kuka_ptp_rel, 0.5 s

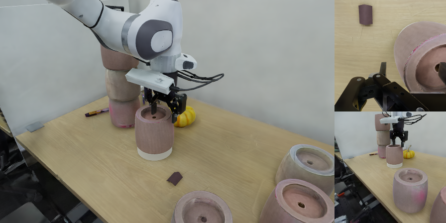R joints -2 5 0 -123 3 128 -5, 549 -8 170, -1 3 -100, -3 100 3, 77. Camera 76 -368 556, 69 50 -52, 59 -81 0

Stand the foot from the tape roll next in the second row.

PTP_REL {A1 0.02, A2 0.23, A3 -0.05, A4 -0.14, A5 0.07, A6 0.21, A7 -0.17}
GRIP(76.3)
